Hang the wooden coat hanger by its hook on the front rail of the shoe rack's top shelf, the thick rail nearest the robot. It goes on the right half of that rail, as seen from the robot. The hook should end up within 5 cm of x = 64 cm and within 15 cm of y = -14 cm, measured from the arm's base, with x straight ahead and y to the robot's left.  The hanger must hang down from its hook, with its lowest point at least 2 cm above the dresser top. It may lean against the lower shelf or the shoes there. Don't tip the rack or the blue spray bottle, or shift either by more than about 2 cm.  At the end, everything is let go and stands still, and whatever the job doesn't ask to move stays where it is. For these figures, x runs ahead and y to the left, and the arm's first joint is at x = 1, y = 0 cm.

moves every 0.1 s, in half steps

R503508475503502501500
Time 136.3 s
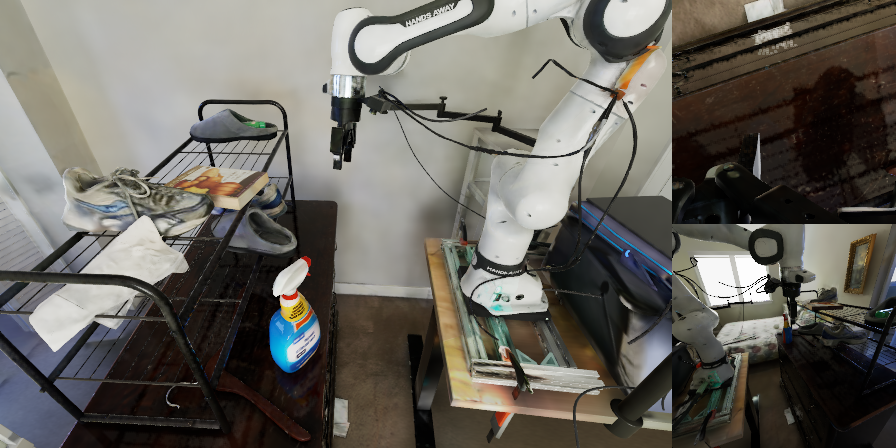C536 R503594441495598481470480407088e617507411

R504514449503502503500
R506522422507504506500
R508522406507508508500
R514522400508510510500
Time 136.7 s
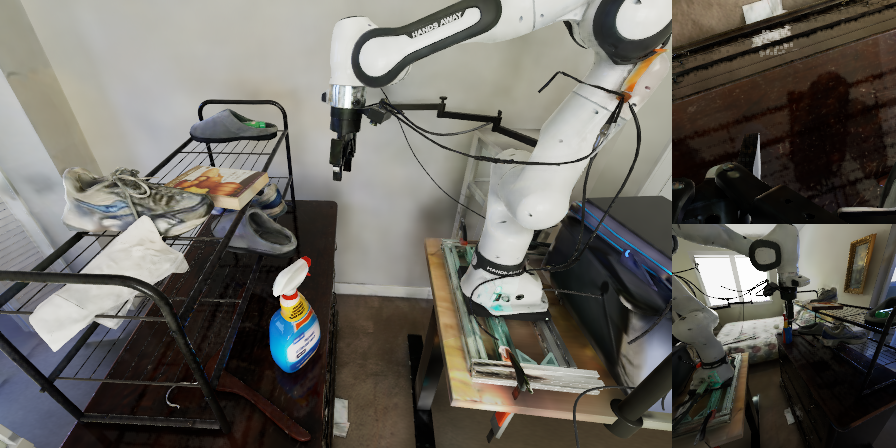C536 R503598431495598483469483406088e619507410

R516520399509510512500
R517520401507510512500
R518520403507510512500
R518520403507510512500
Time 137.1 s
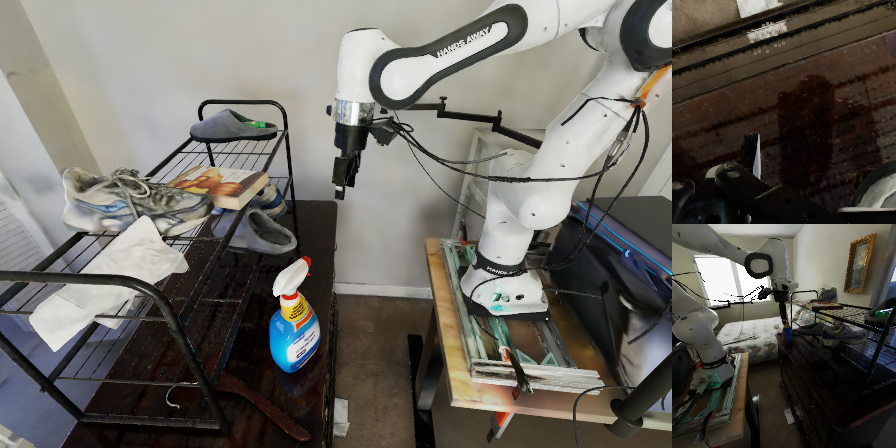C536 R504601416491599488468486406088e626508407

R516522404507510512500
R514522404506510510500
R515522406506512510500
R515522406504512511500
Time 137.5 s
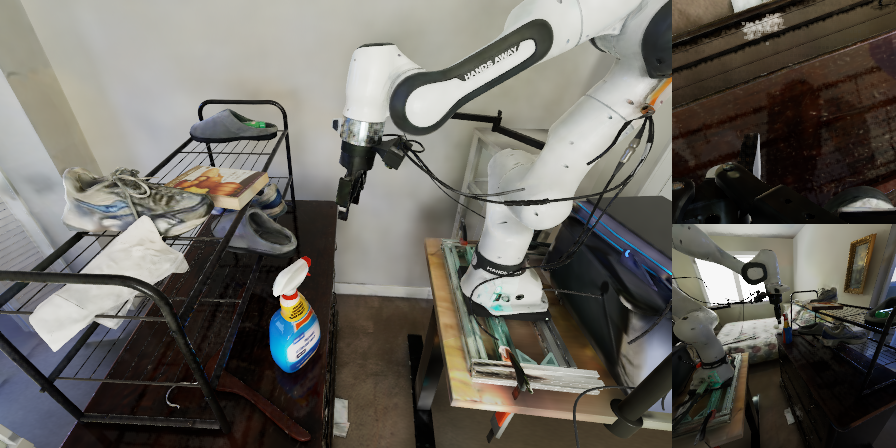C536 R506605402488599492465488407088e630510405

R513522407504510511500
R513522407506510510500
R513522407506510510500
R511522408506510510500
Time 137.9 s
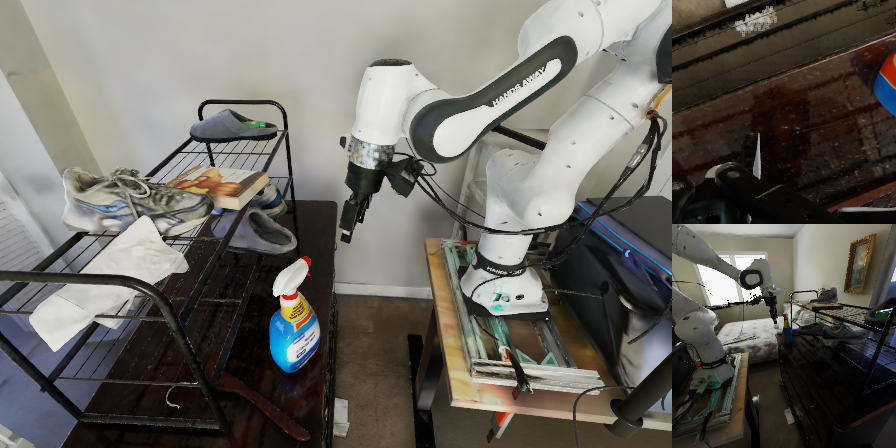C536 R508609388484599496463491407088e632510403

R508522406506510510500
R506524407504510511500
R502526407504510511500
R495528405504510509500
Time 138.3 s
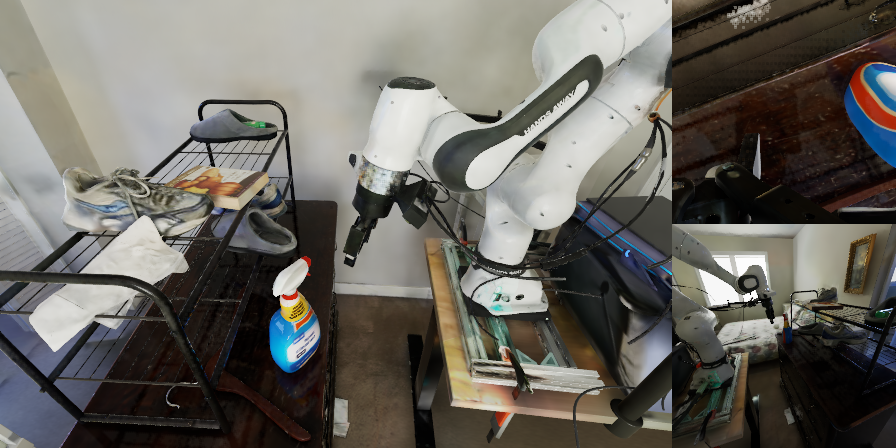C536 R509613374479598501461493408088e632511401

R490530405505510507500
R483530403505510507500
R473528403505510507500
R459526407507510506500
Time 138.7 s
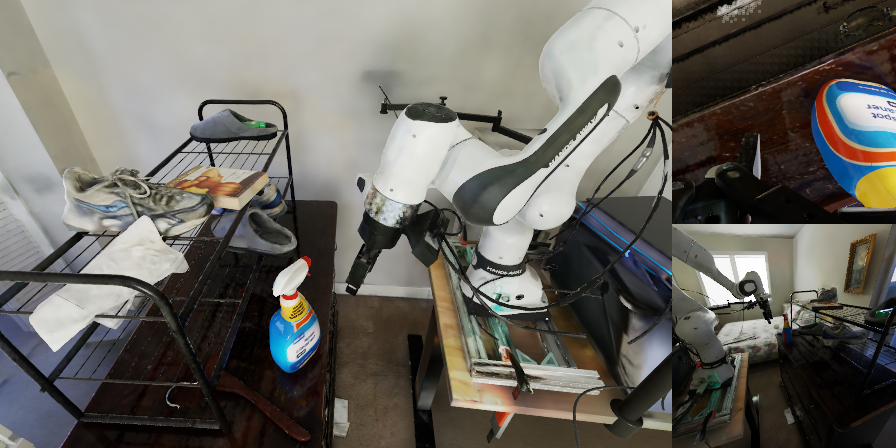C536 R509617360475597505458494409088e628510397

R451526409507510506500
R446526407506510504500
R444526406504510505500
R442526402504510505500
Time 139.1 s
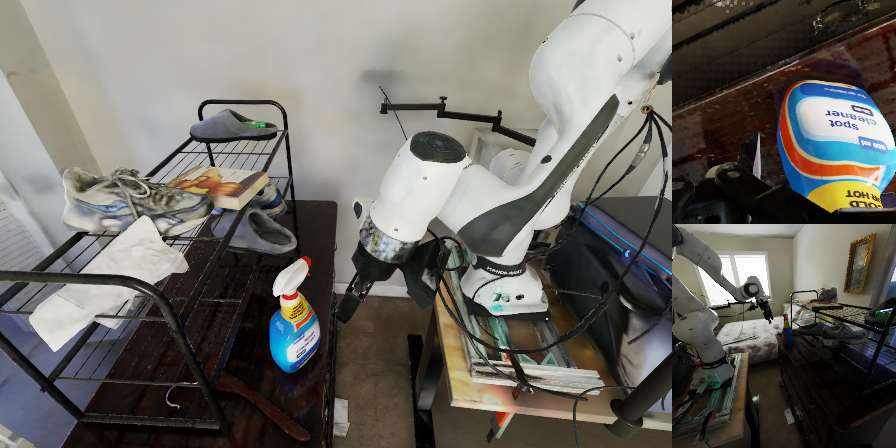C536 R504621348472595511455497411088e616508392

R443526400502510506500
R444526397501510504500
R444526397501510504500
R447526398501512502500
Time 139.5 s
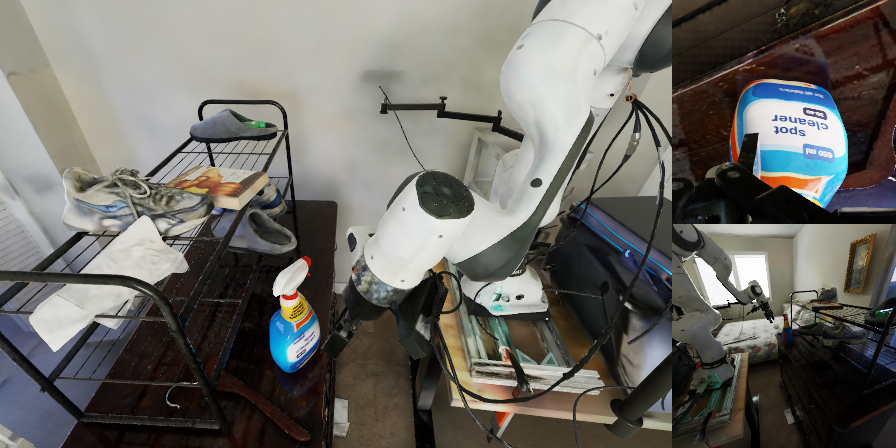C536 R499625335467593517453499412088e599508392

R446524396500512500500
R446526395497512499500
R449528398497514497500
R454532406499512496500
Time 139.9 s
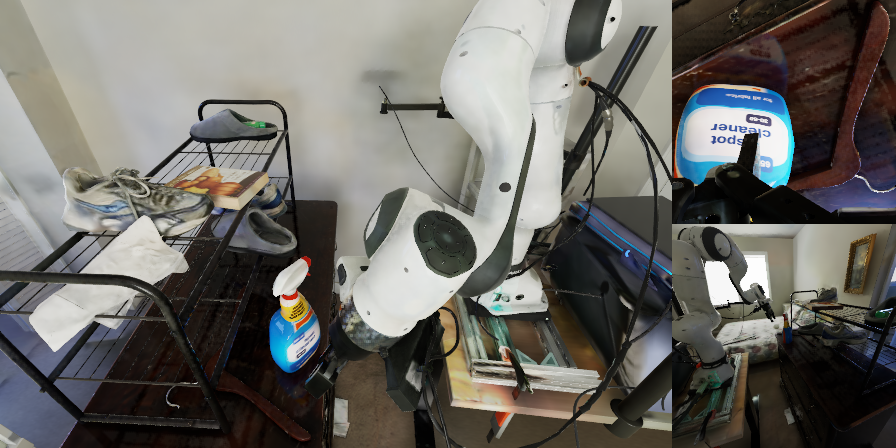C536 R493628322465592519450499414088e575512398

R460532419501512497500
R465526432504510499500
R468518446504508500500
R471512458505508502500
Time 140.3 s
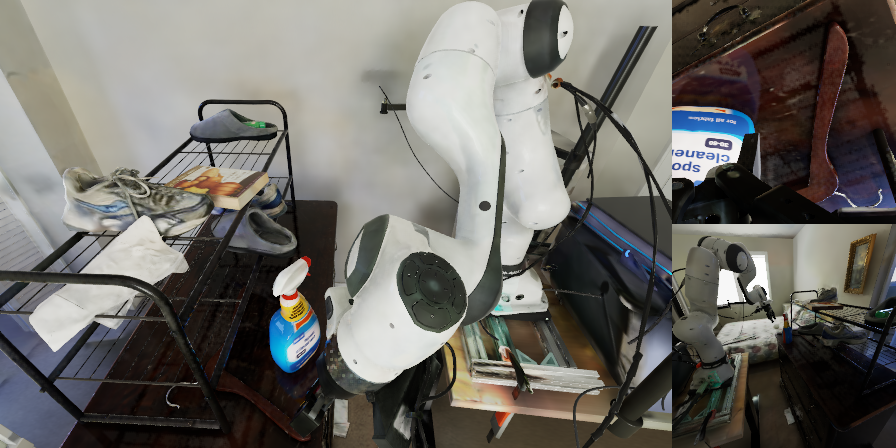C536 R490632312467592520447500415088e562519396

R474508467504506505500
R476504473504506505500
R478504476504506505500
R479502478503506503500
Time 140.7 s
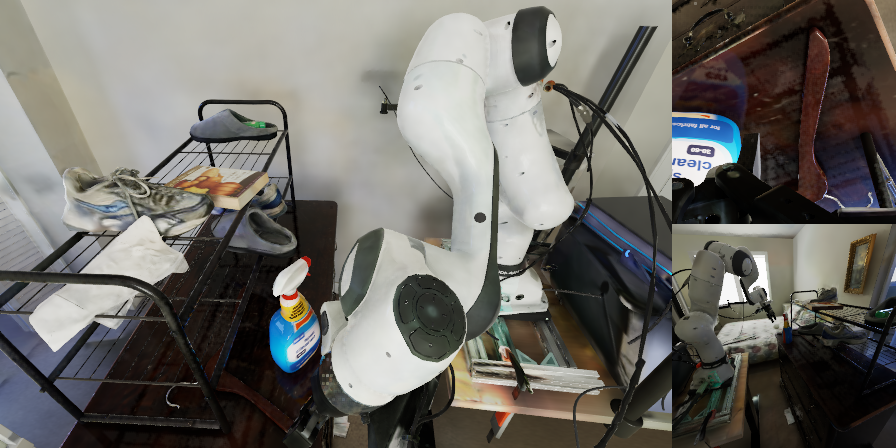C536 R488634308467592521446500416088e558522393

R479502480503506503500
R480502482504506505500
R482500488504504505500
R484498491503504503500
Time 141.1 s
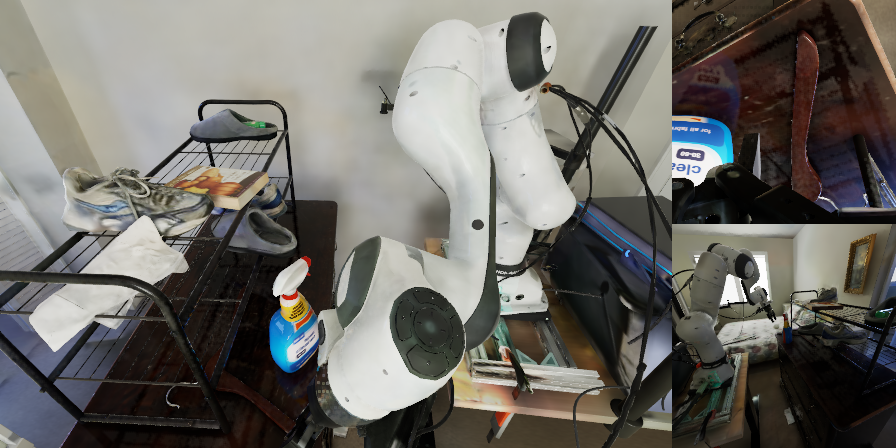C536 R487634306467592522446500416088e556524392

R485496495503504503500
R487494499503504503500
R487496499503504503500
R489496500503504503500
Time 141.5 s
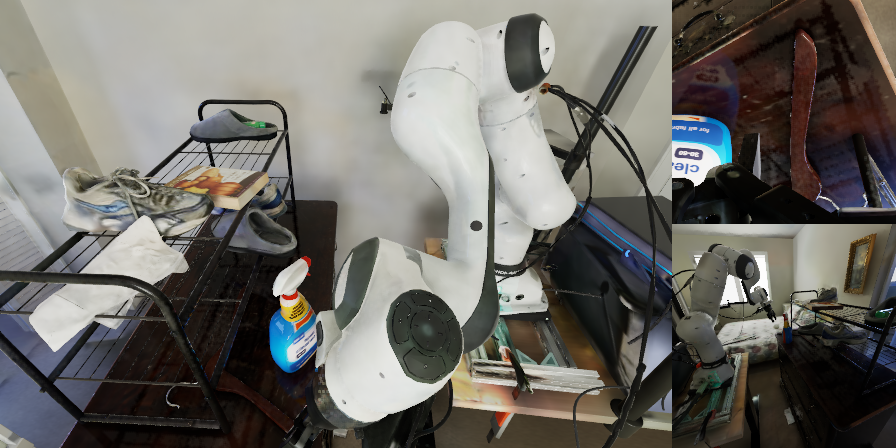C536 R486634306467592522445500416088e555525391

R490496497
R493498498
R496500500
hold
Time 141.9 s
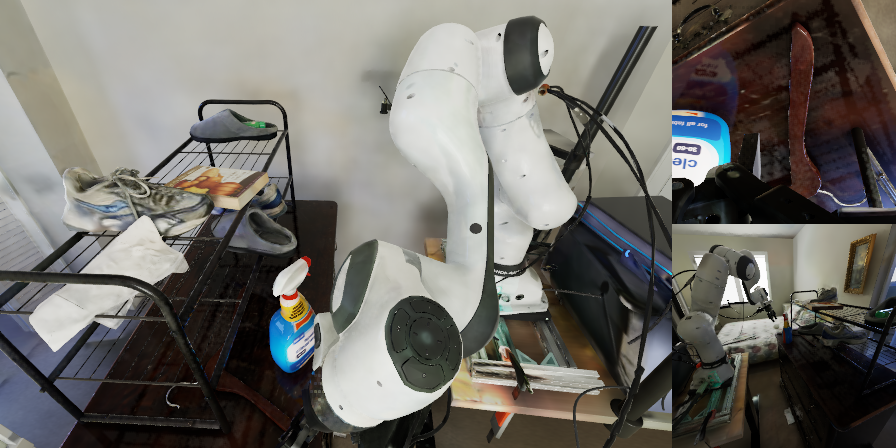C536 R485634306466591524444501417088e555525390

hold
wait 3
Re523486482
Re546476465
R504496499e568468449
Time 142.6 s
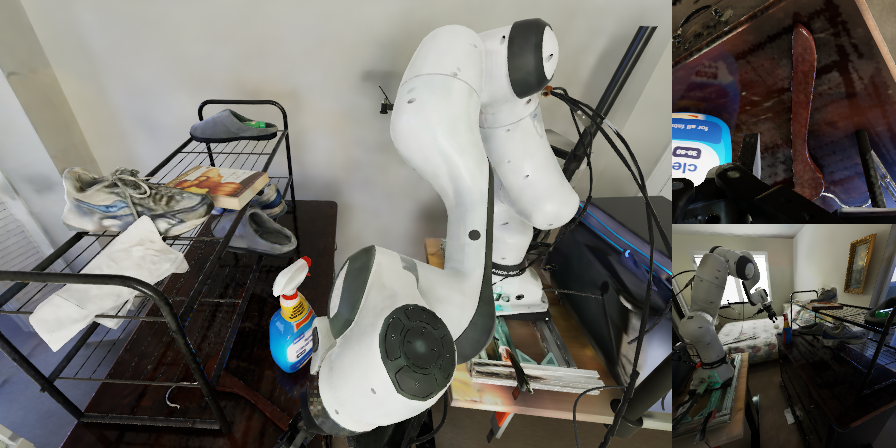C536 R485636306467591525443501418088e556525388

R506486498
R504476500
R504482505
R502498510
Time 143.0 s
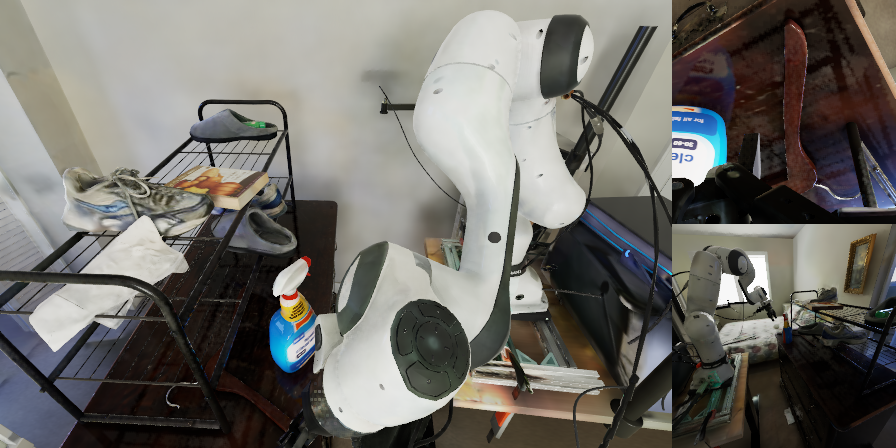C536 R485632305465590524444500417088e563522384

R503514512
R505518507
R506514500
R504506494
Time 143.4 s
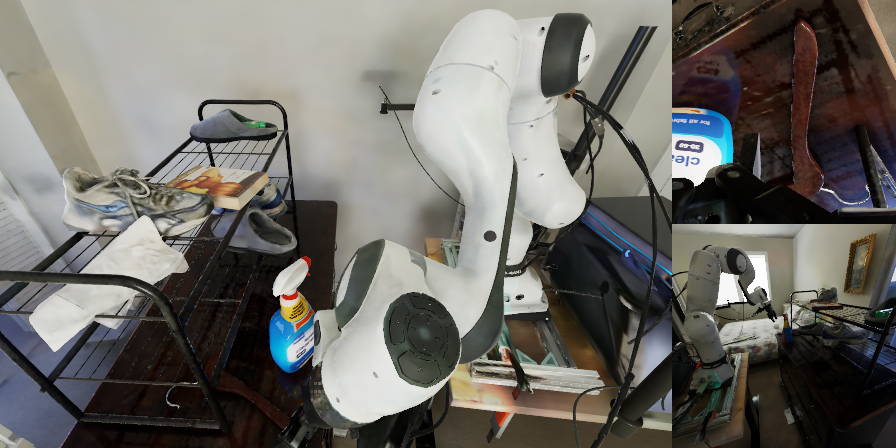C536 R485634307466591524444501417088e563521384

R502500493
R500500494
R497500497
R497500497
R495500498
R497500497
R497498497
R497500497
R497500497
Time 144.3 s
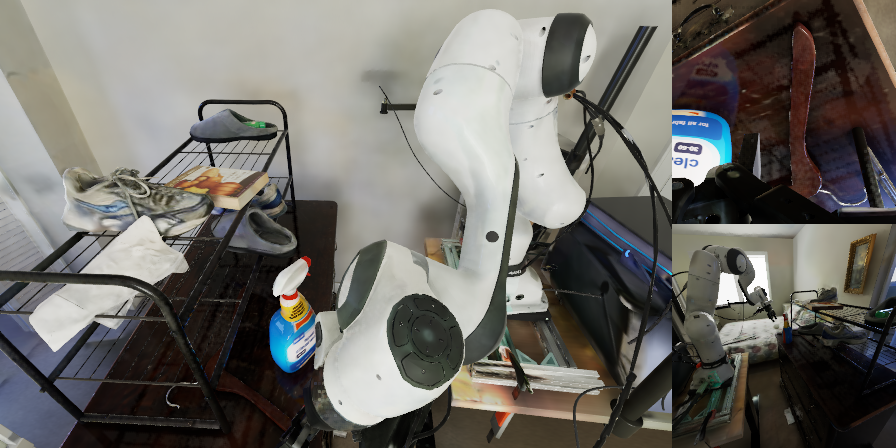C536 R485634306466591523444500417088e563521384

hold
hold
hold
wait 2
R497526508498500494469
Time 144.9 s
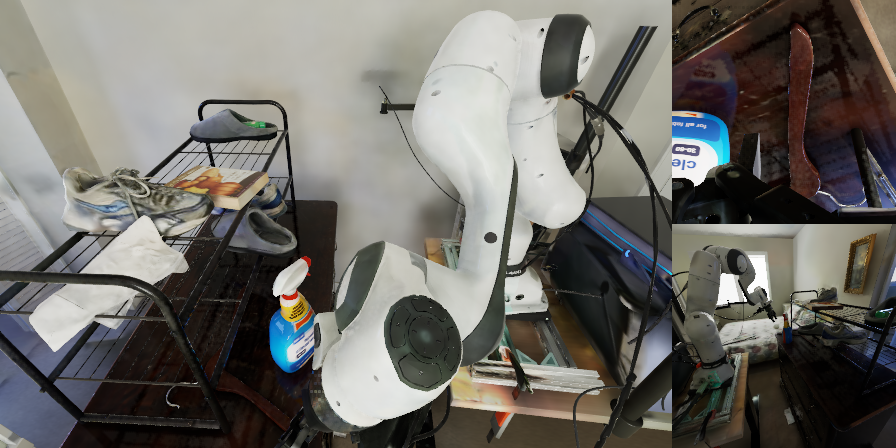C536 R485634306466591523444500417087e562522384

R494550513494500490469
R488576520490500487472
R484592524487498484482
R485588523487498484491
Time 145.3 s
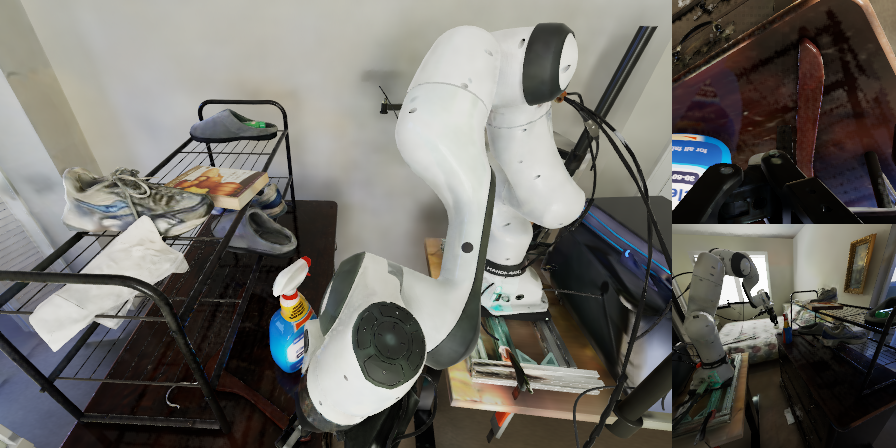C536 R483644308472594521443501418057e558525384

R485580521488498485500
R488566518489496489500
R490554513491496493500
R490542508493496494500
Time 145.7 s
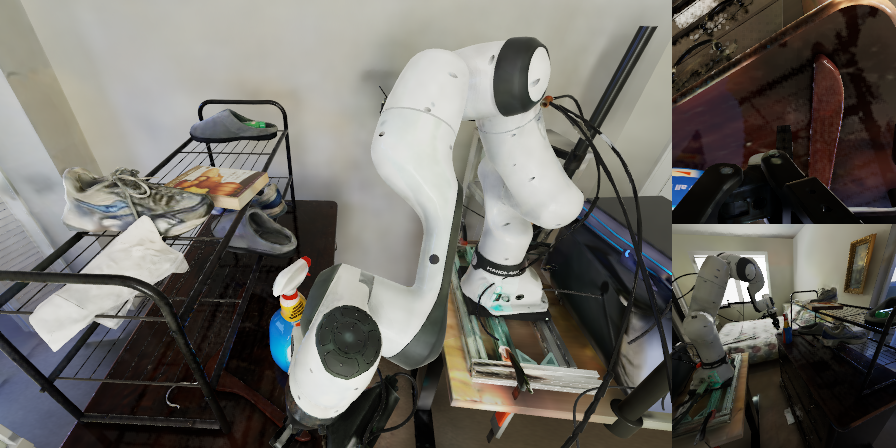C536 R481654312478596518443502418057e552529385

R491534506494496496500
R491524504495496498500
R488518503496496500500
R487516501496496500500
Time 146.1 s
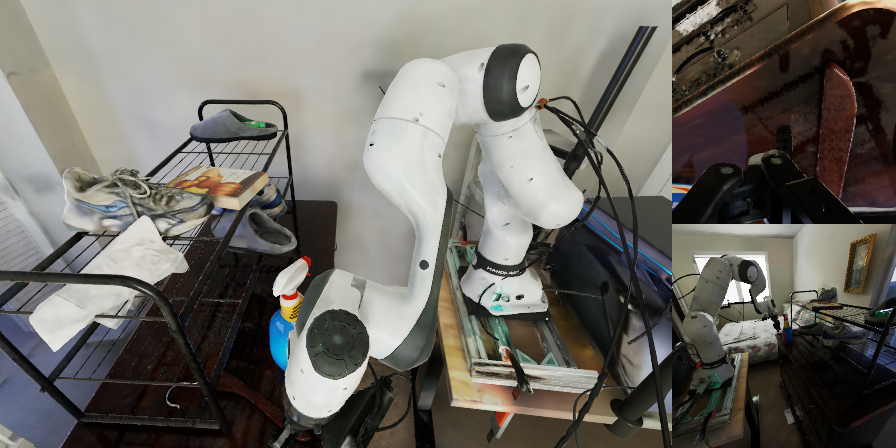C536 R480659313480596517442503418057e550531386

R486514501494496500500
R486514501494496502500
R484516504496496501500
R486512503496496501500
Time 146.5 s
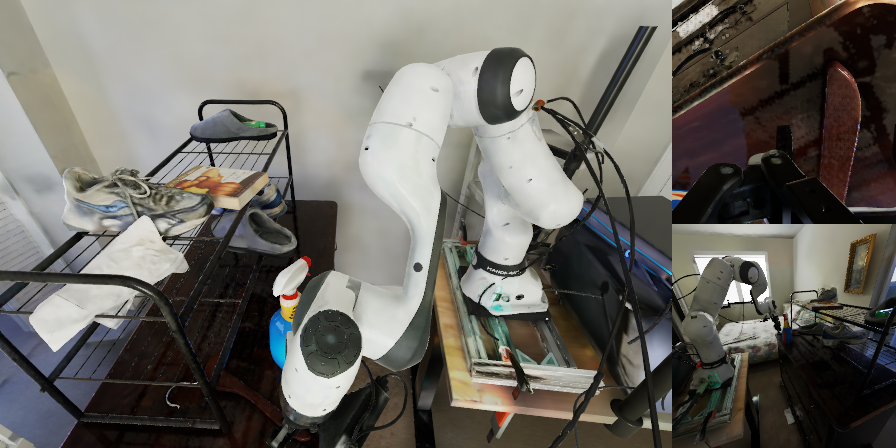C536 R479661314481597517442503419057e549532386

R487508499496494501500
R490502497497494503500
R490500497497494503500
R492498497497494503500
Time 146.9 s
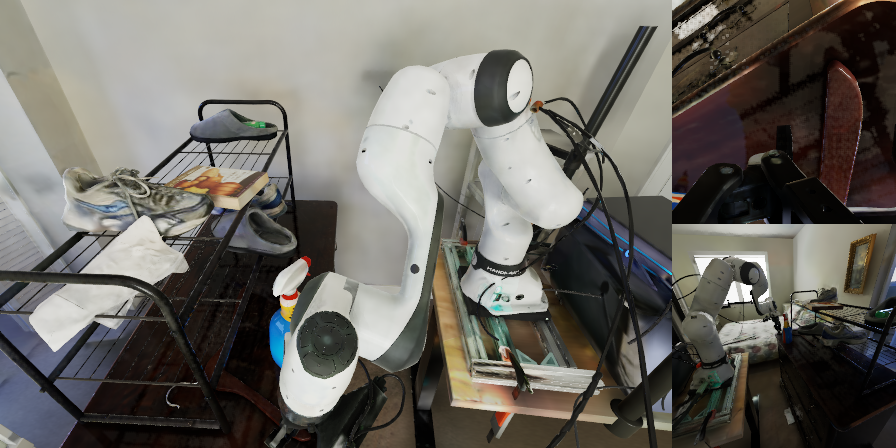C536 R479662314481597516442503418057e548533386

R492498497497494503500
R493498498
R496500501
hold
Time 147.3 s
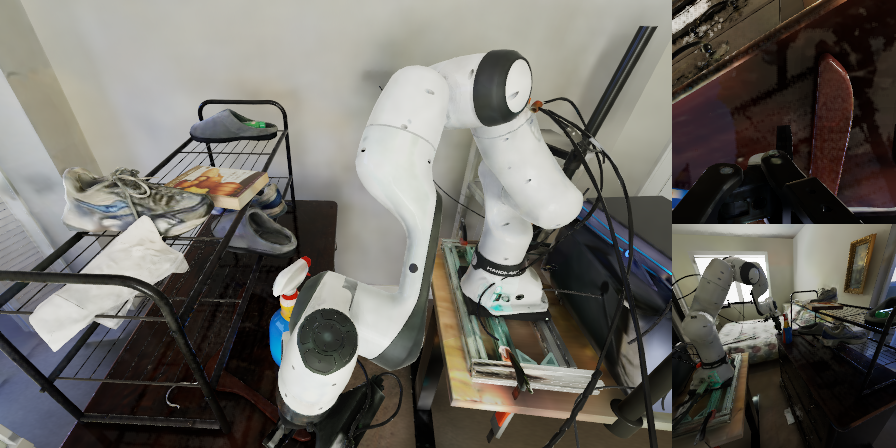C536 R477661314480597515444501417057e548533386

R503502501
R505502502
R507500502
R505500502
R505498502
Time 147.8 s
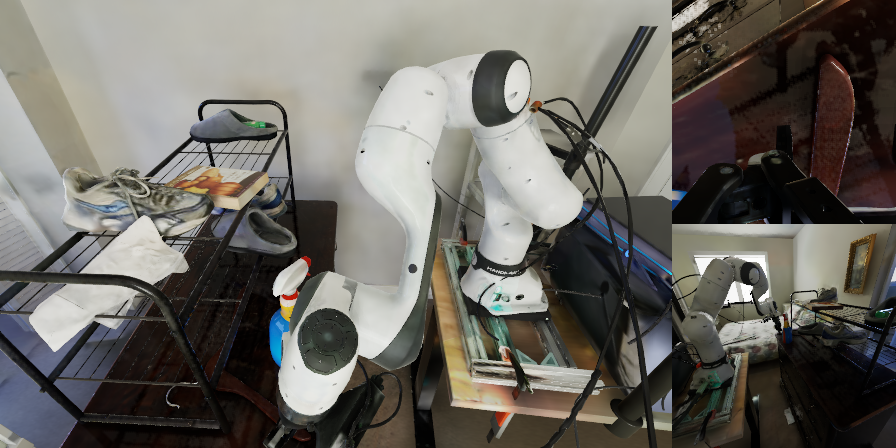C536 R478662314480597515445501417057e548533386

R503498501
R503496501
R503496501
R498506505
R492514507
R492516507
R490520506
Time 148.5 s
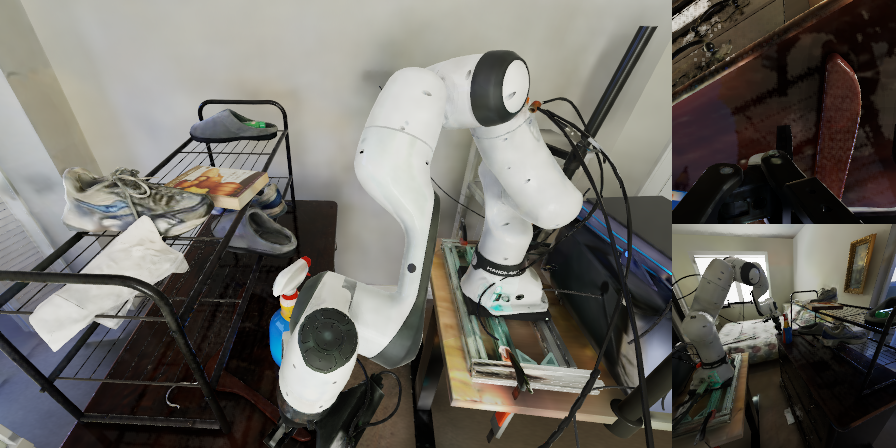C536 R477663315480597515445501417057e547533387

R489524504
R489526504
R488524503
R488524503
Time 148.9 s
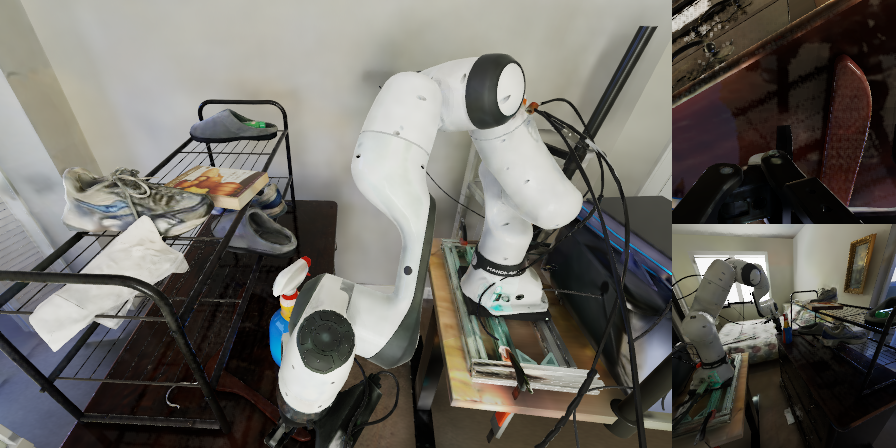C536 R477665316480597515445501416057e546534387

R486522501
R487518499499504503493
R488514498499504503493
R488510496501504502495
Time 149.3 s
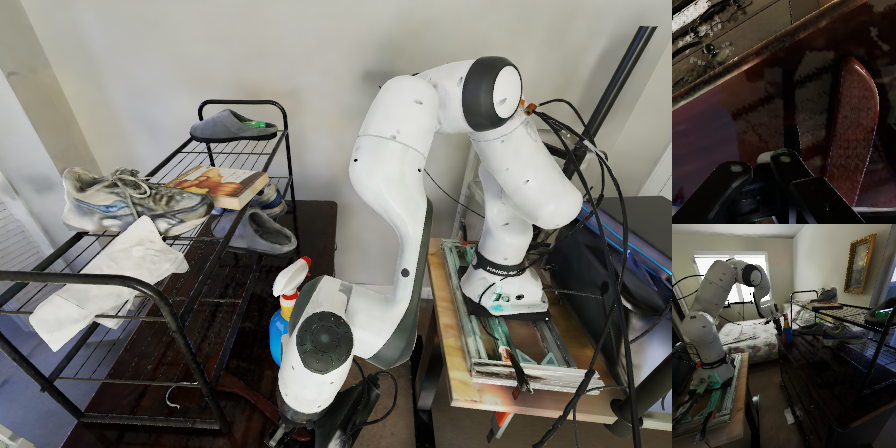C536 R477667316480597514446501416050e546535387

R490508495
R490506495
R490506495
R490506495
R490504495
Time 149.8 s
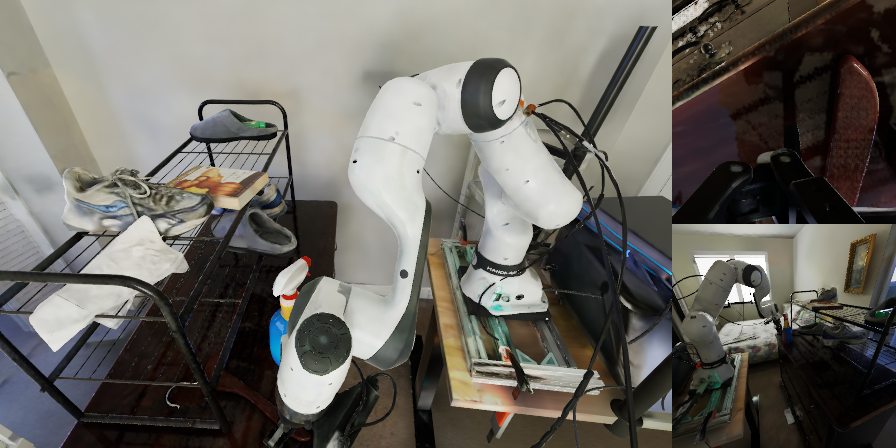C536 R476667316480597515444501417050e545536386

R494502496
R497500497
R498500501500502500492
R499498503500500500492
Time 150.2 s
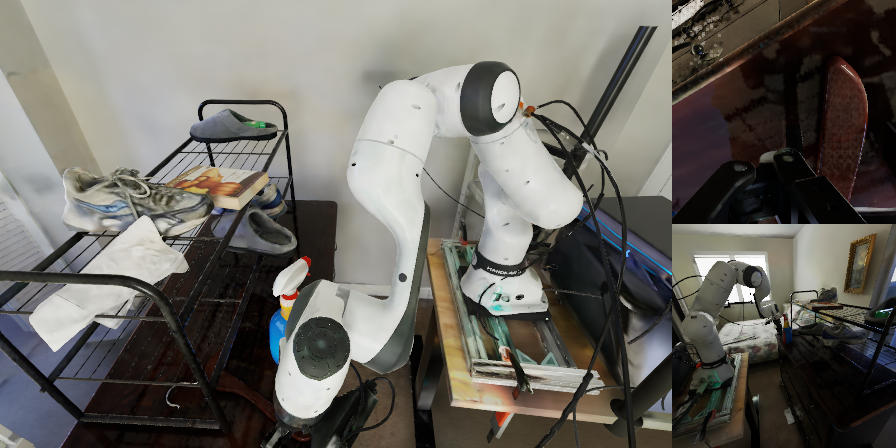C536 R475668315479597514444500417045e545537386

R501498504500500500495
R501498504
R501498504
R501498504
R501498504
R501498504
R501498504
R501498504
R501498504500500500460
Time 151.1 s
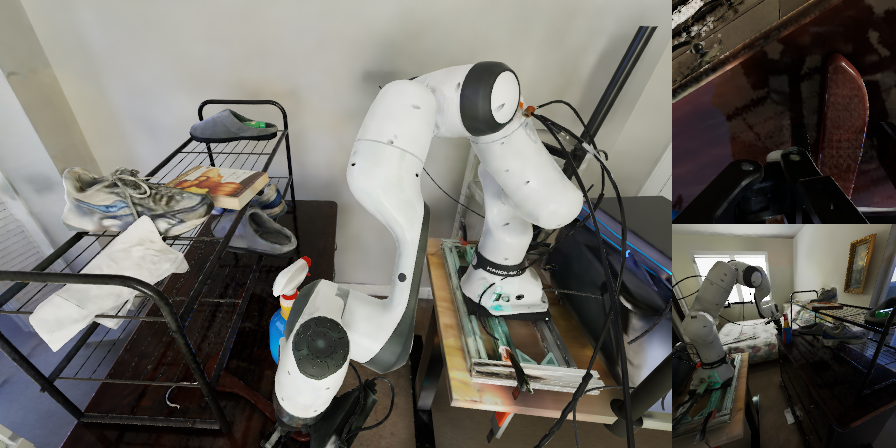C536 R475668316479597515444500417040e545537386

R503498503500500500460
R503498503500500500461
R504498500500500500471
R504498500500500500478
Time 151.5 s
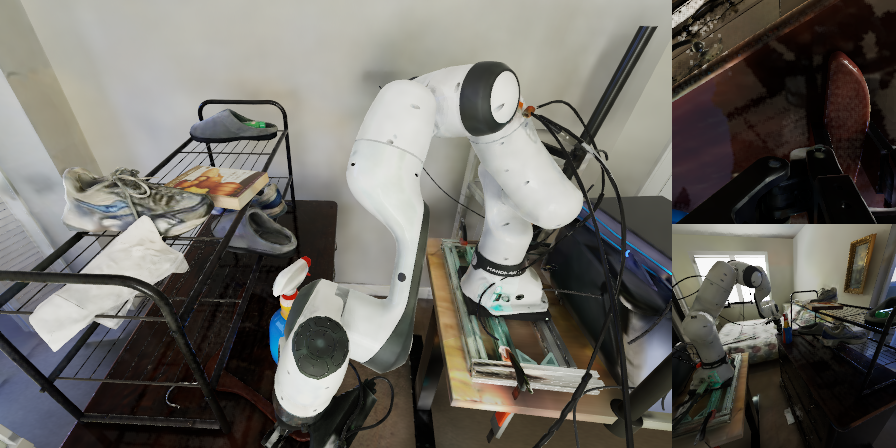C536 R475668316479597515444500417022e545537386

R504498500500500500479
R504498500500500500479
R504498500
R504498500
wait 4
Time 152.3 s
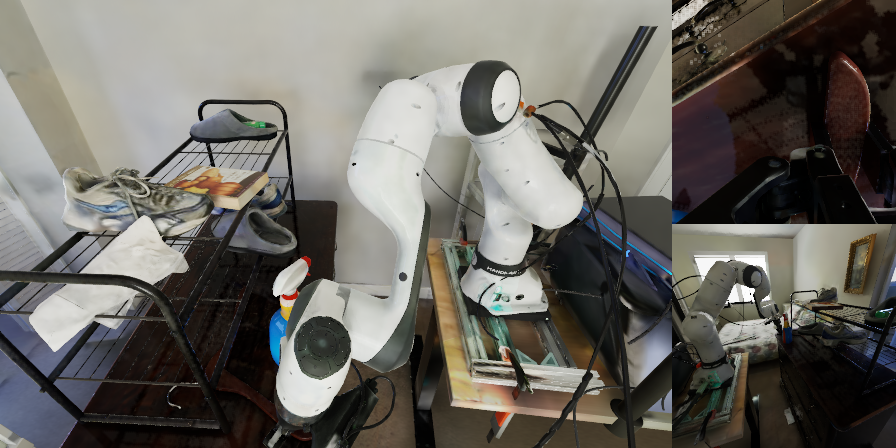C536 R476668316479597515444501417022e545536386

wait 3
R504482505502498493490
R512466508504496488490
R521440515510492477490
R530420521513490467490
